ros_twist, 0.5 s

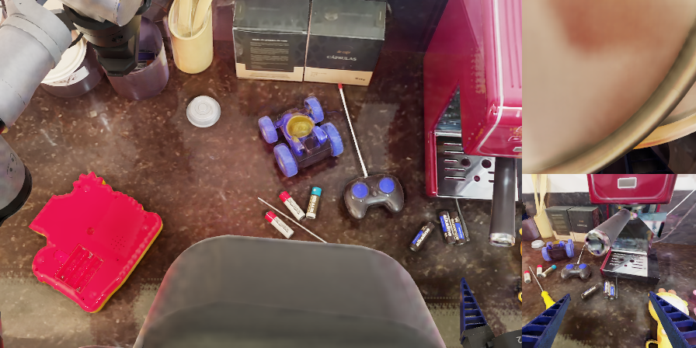R 238 -314 124, 92 27 -28, 28 -96 -1, 103. L 576 230 50, 23 7 -97, 97 3 24, 22. Camera 61 -13 931, 34 2 -94, 7 -100 0

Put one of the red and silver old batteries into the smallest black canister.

right_twist: {linear: {x: 0.000, y: 0.000, z: 0.000}, angular: {x: 0.00, y: 0.00, z: 0.00}}
right_gripper: {position: 0.103}
left_twist: {linear: {x: -0.021, y: -0.005, z: 0.088}, angular: {x: 0.00, y: 0.00, z: 0.00}}
left_gripper: {position: 0.021}
